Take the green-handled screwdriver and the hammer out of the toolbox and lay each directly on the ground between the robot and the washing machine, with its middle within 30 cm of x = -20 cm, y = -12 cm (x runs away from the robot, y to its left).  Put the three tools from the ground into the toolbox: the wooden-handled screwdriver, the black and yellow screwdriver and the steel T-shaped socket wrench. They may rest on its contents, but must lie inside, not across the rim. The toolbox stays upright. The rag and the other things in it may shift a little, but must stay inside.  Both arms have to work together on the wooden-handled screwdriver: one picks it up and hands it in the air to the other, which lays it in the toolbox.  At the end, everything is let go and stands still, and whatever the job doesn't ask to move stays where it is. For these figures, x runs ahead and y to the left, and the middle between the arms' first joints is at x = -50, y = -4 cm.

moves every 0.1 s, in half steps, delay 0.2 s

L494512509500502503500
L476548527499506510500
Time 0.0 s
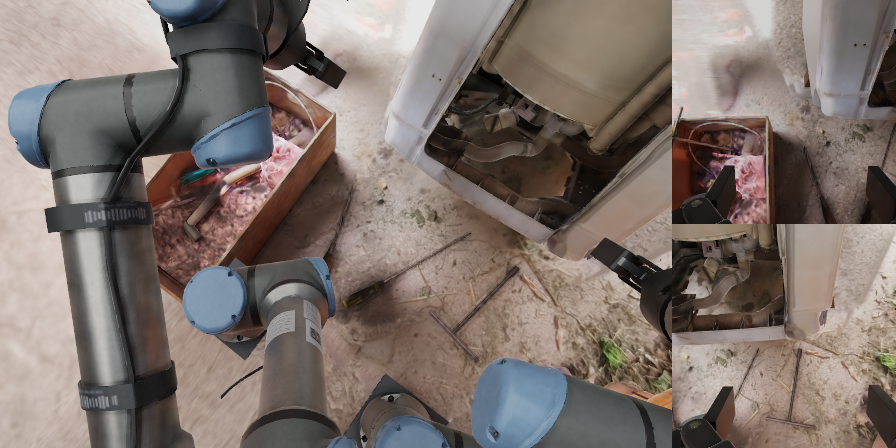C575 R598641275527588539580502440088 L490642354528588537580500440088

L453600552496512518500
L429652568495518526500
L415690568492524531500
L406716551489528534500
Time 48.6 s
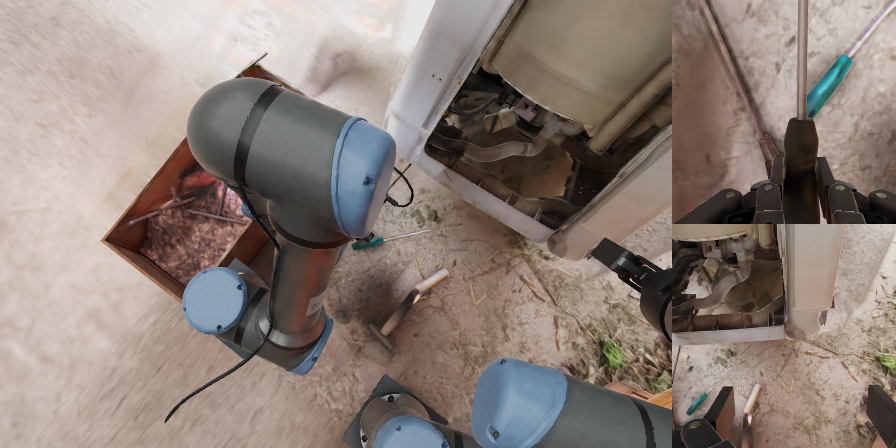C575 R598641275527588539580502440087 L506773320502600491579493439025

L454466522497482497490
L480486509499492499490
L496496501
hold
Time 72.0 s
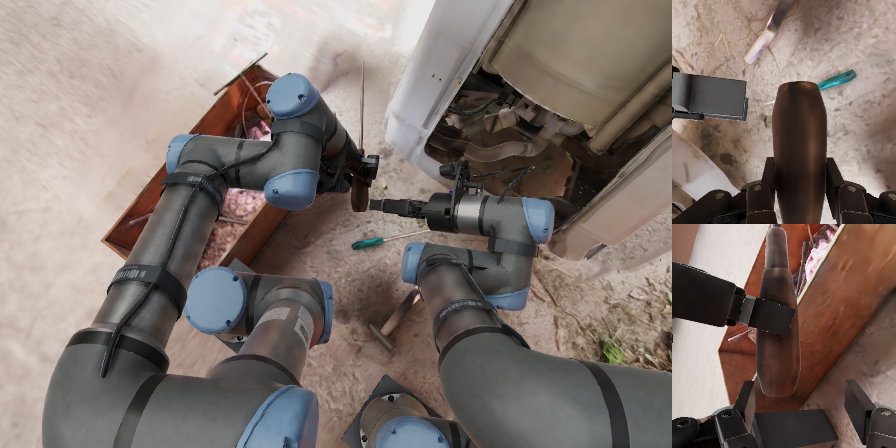C575 R521715320418552525556581518063 L512715332538592490409539512035

L378554554473422513490
L355560552468408513490
L339566539465398513490
L329568524462392513490
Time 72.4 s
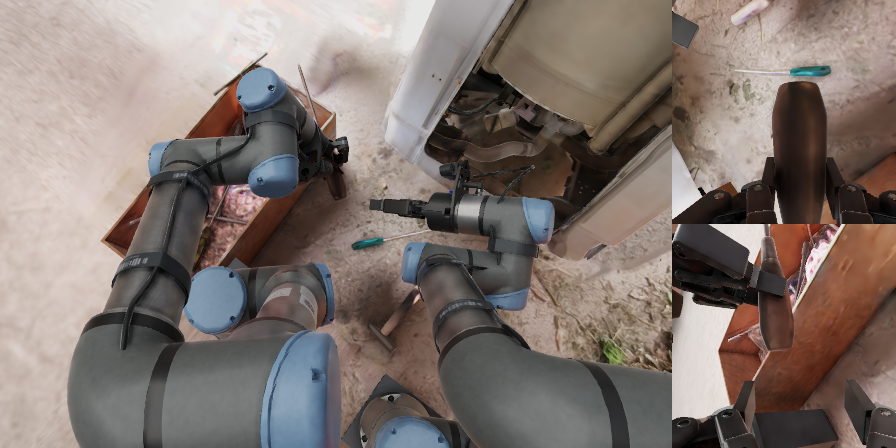C575 R521715320418552525556581518063 L495723341535593493410532470035

L329568504461390512490
L334564484461390509490
L350558468462394508490
L366552457465402505490
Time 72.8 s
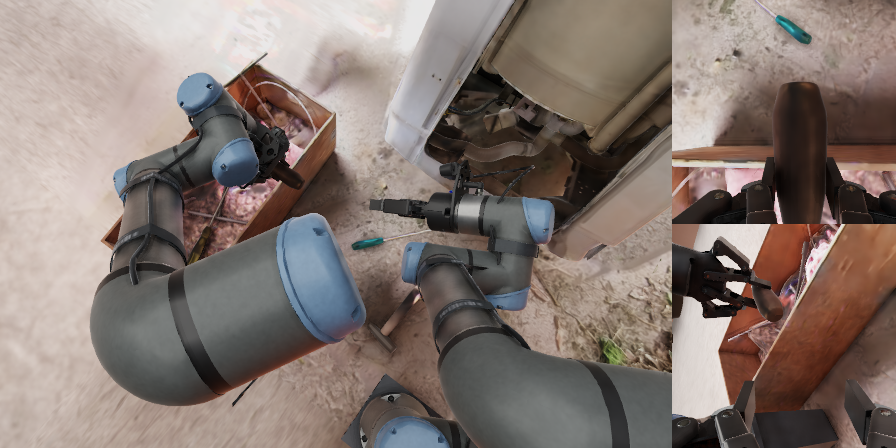C575 R521715320418552525556581518063 L464735345532594493450511414035

L390546452467412502490
L414538453473426502490
L440528461477444500490
L464516474486468500490
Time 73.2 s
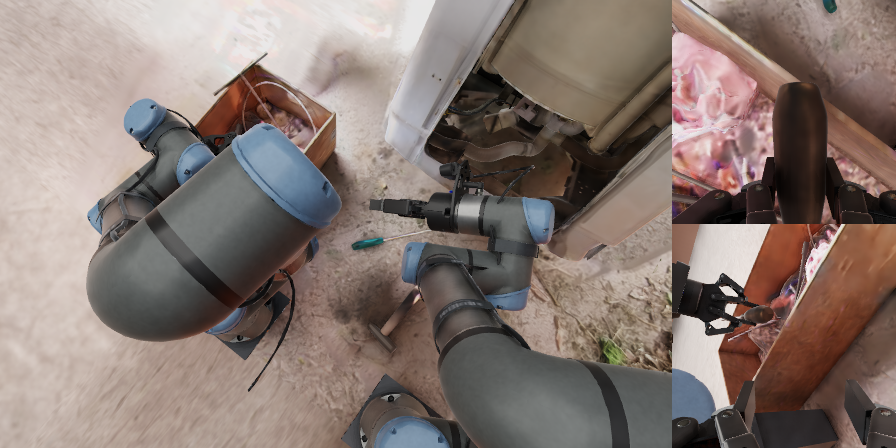C575 R521715320418552525556581518063 L440745338534594493509489401035

L484506488494486500490
L497502497
hold
hold
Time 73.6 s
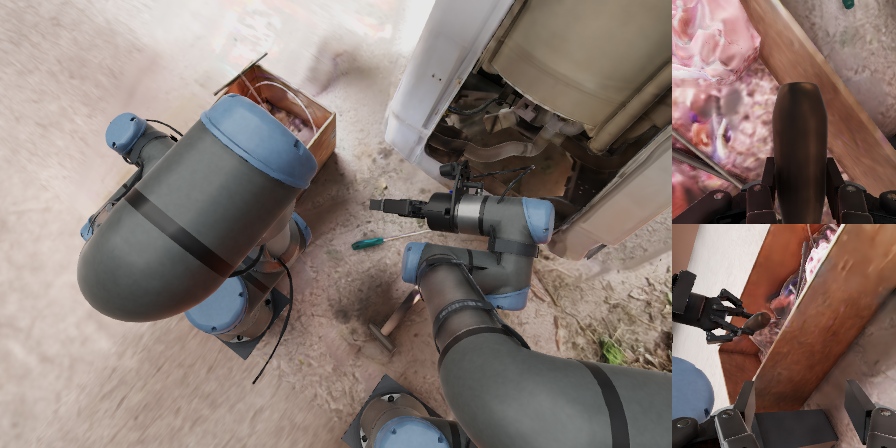C575 R521715320418552525556581518063 L434747333535593492528481406035

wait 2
L500506503
L500524511496494501490
L500550523492488503490
L503574531489482503490
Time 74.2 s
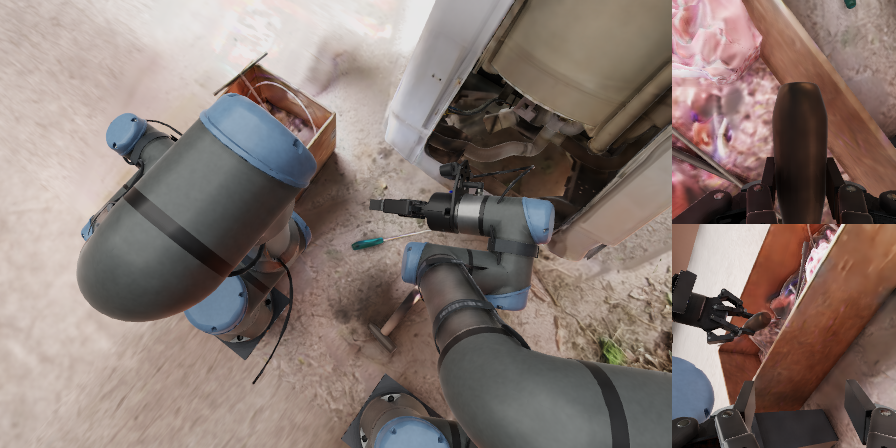C575 R521715320418552525556581518063 L434748334535593492529481406035

L508588535487482504490
L516594532487480504490
L522592527489482506490
L520578517492484506490
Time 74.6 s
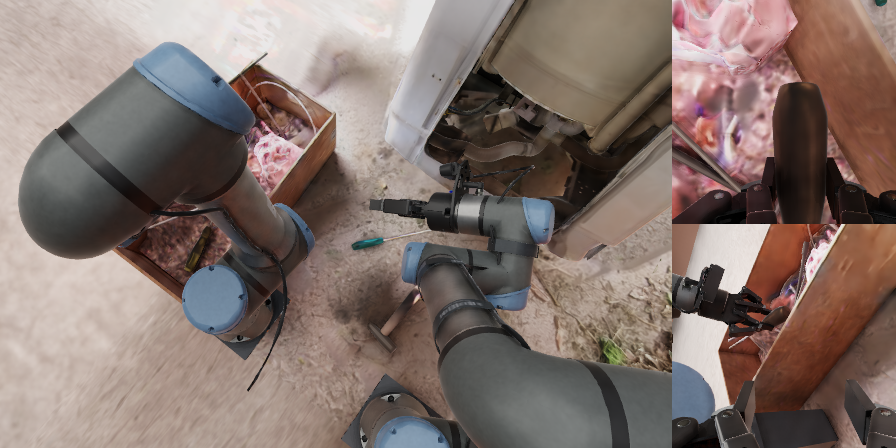C575 R521715320418552525556581518063 L435762339534594489539476411035

L516552510494490503490
L506522503
L501506501
L499500501
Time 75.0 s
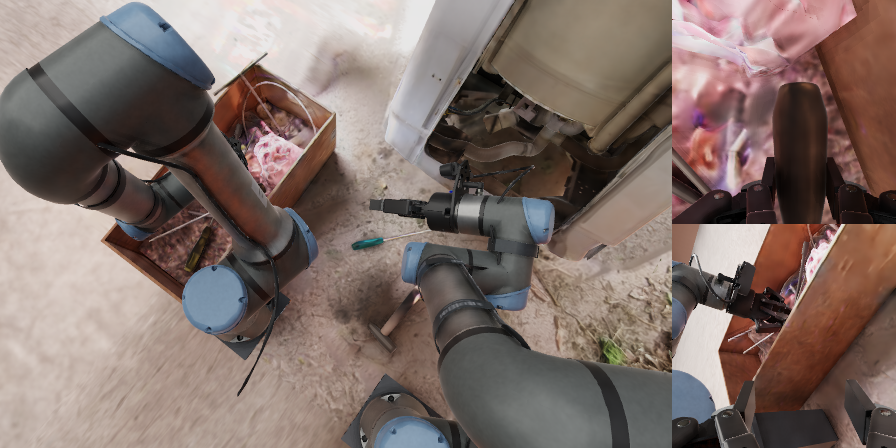C575 R521715320418552525556581518063 L438774342532594487548473416035

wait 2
L499506501
L499514501
L499522501
L499522501
L499514501
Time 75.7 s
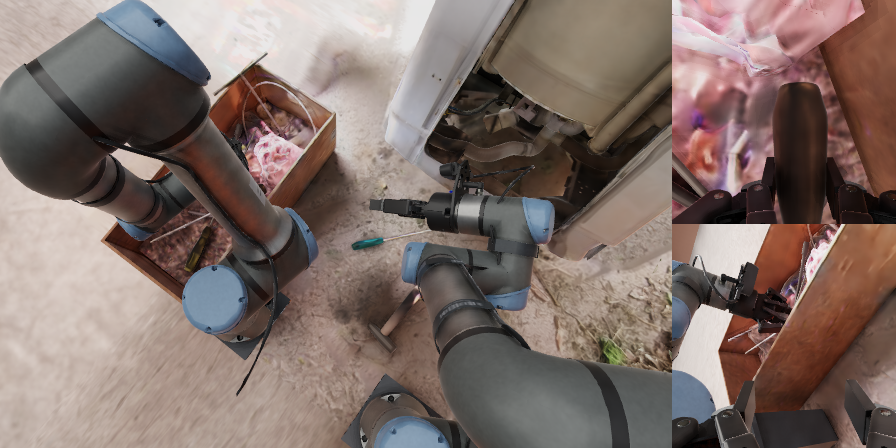C575 R521715320418552525556581518063 L438776342532594487548472417035

L499510501
L499508501
L500508500500500500518
L500504500500500500518
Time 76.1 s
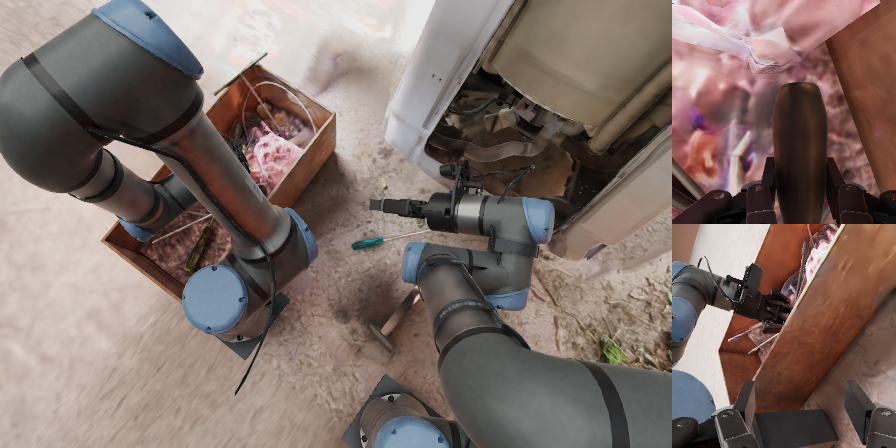C575 R521715320418552525556581518063 L438779343532594487548472417035

L500500500500500500518
L500500500500500500511
L497494500
L494488503
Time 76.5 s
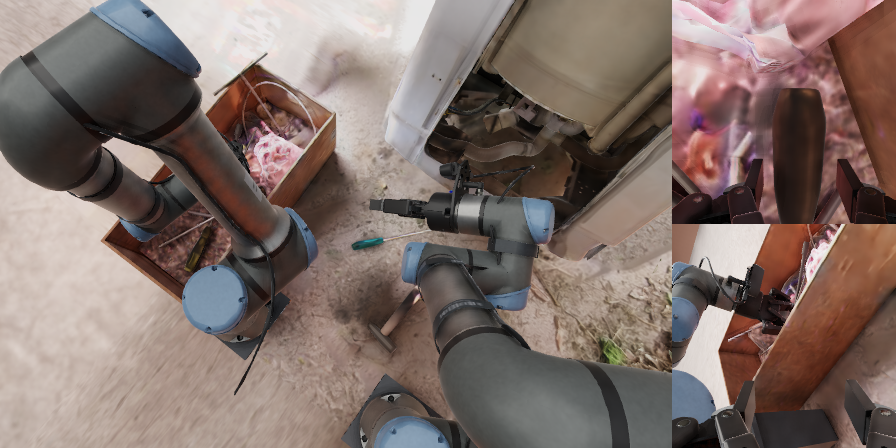C575 R521715320418552525556581518063 L438779343532594487548472417053

L492480503
L492478503
L492476503
L490476504
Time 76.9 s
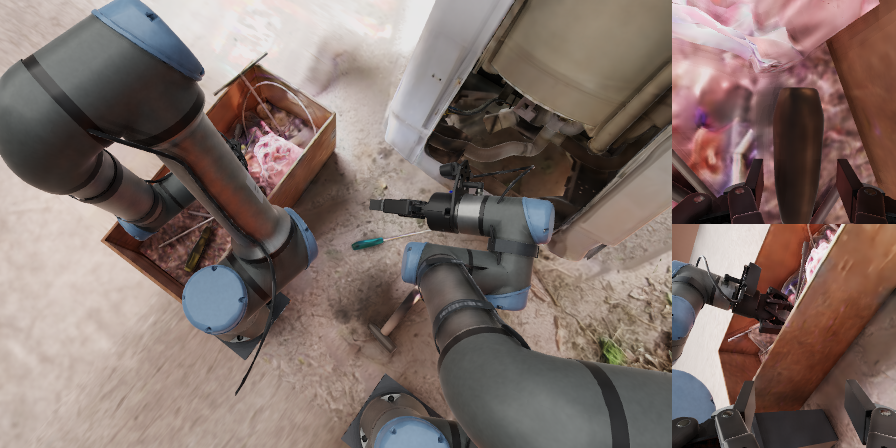C575 R521715320418552525556581518063 L437777343532594487548472417053

L490478504
L492480503
L494488500
L497494500
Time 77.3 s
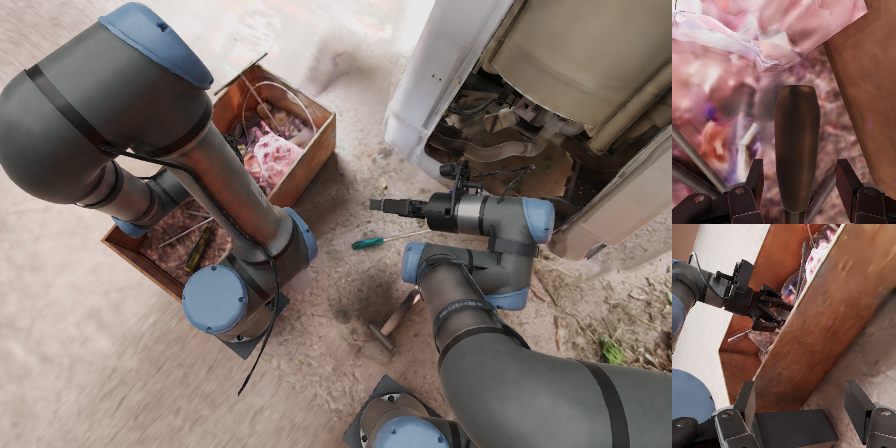C575 R521715320418552525556581518063 L436773343532594487548472417053

hold
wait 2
L490484516502500507500
L470436554503500523500
L456370600509500539500
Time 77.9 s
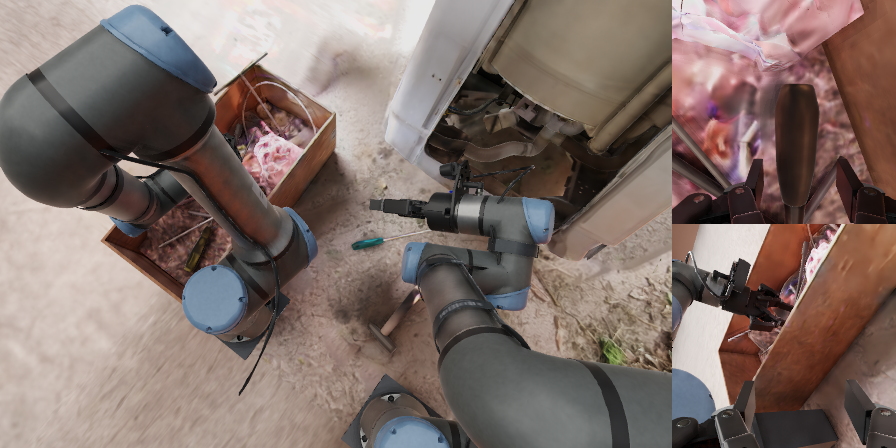C575 R521715320418552525556581518063 L435772344532594488548473417053

L462312622515496548500
L486298609520494542500
L502344572517494531500
L506424531509498514500
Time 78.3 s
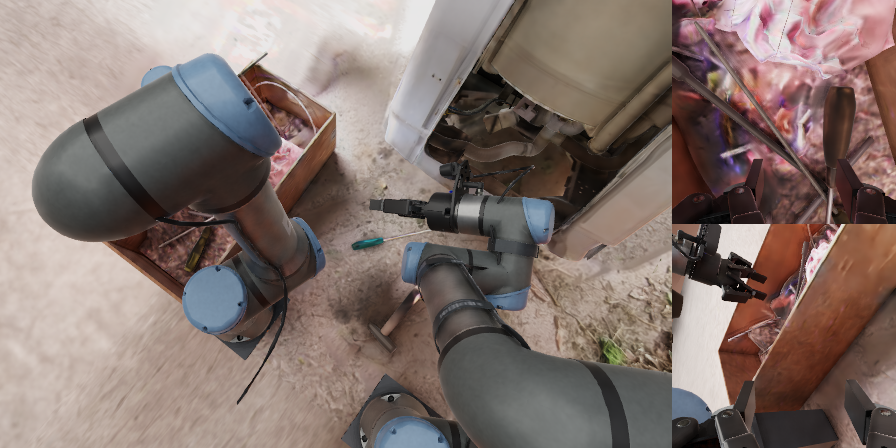C575 R521715320418552525556581518063 L429747361509599494553490416053

L502482507
hold
hold
hold
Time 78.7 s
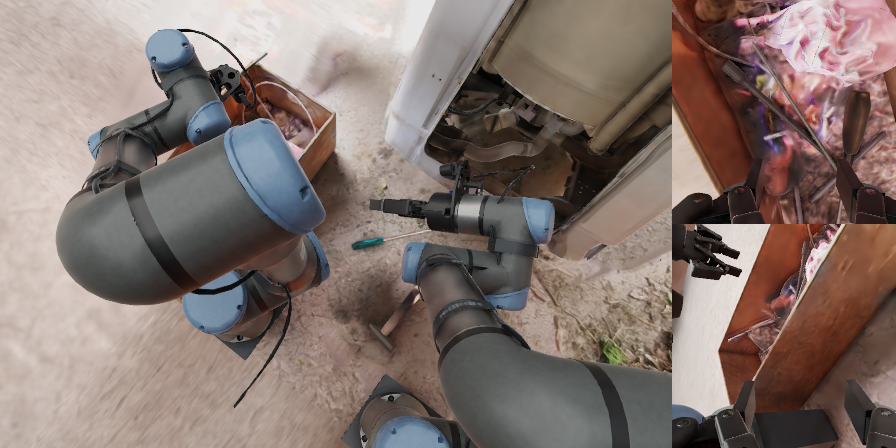C575 R521715320418552525556581518063 L430733367500600500555500417053

hold
hold
hold
hold
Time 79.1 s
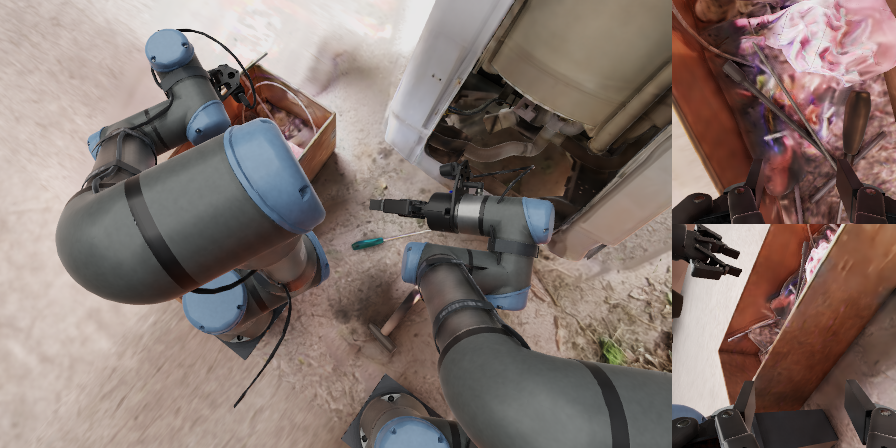C575 R521715320418552525556581518063 L430733367500600500555500417053

hold
hold
hold
hold
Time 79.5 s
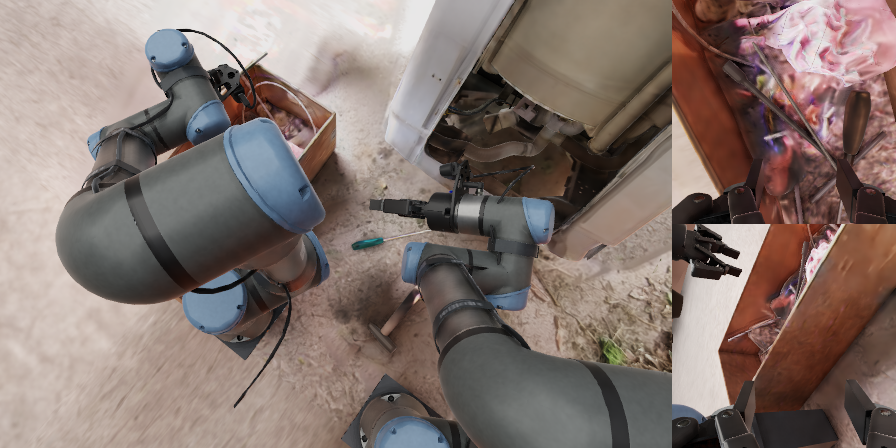C575 R521715320418552525556581518063 L430733367500600500555500417053

hold
hold
hold
hold
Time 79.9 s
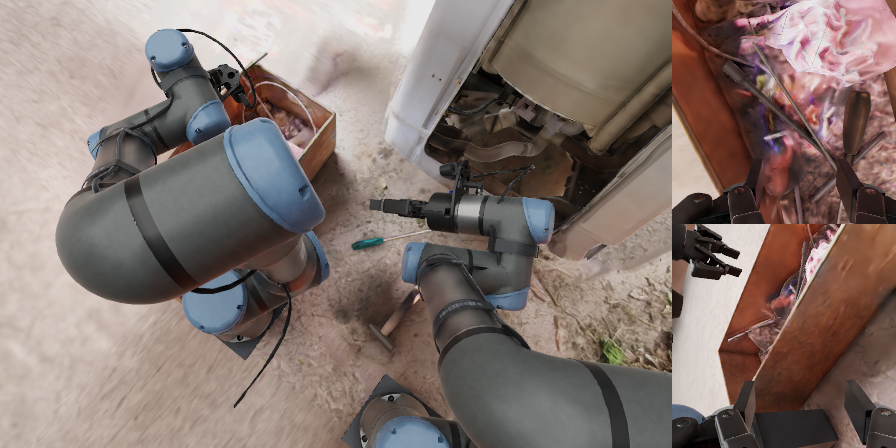C575 R521715320418552525556581518063 L430733367500600500555500417053

done
